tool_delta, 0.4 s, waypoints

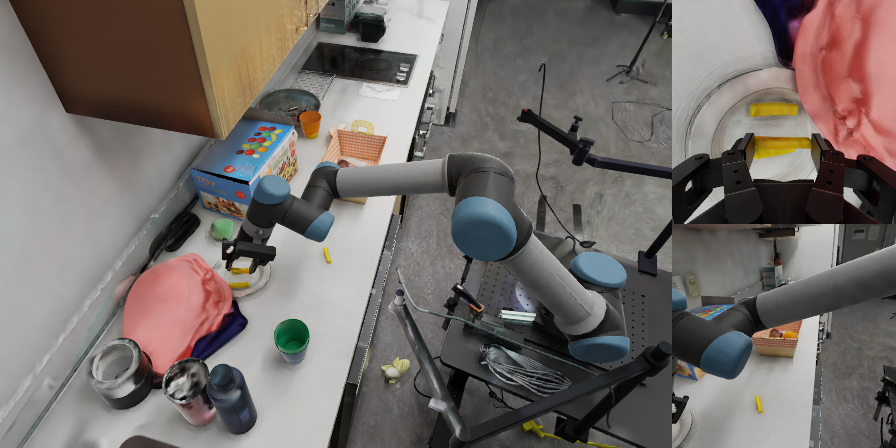R -253 941 717, -39 92 -7, -91 -40 -12, 49. Camera 1188, 0 73 68, 100 0 0

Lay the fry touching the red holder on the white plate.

R500493514501500501460
